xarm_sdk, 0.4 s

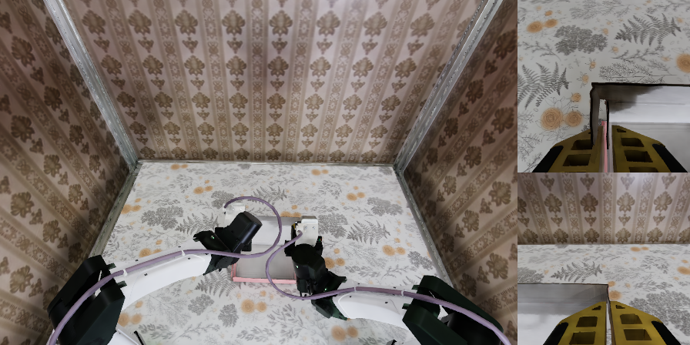R 339 -103 170, 98 1 -18, 1 -100 0, 0. L 340 88 129, 72 1 -69, 1 -100 -1, 2. Camera -81 7 856, 67 2 -74, 3 -100 0
right.set_servo_cartesian([338.6, -102.6, 170.2, 178.6, -79.7, 2.1])
right.set_gripper_position(3)
left.set_servo_cartesian([339.9, 88.1, 129.4, -179.4, -46.2, 0.1])
left.set_gripper_position(14)

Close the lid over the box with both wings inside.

right.set_servo_cartesian([339.4, -102.6, 170.3, 178.7, -79.5, 1.0])
right.set_gripper_position(0)
left.set_servo_cartesian([339.9, 87.9, 129.3, -179.5, -46.2, 0.1])
left.set_gripper_position(0)
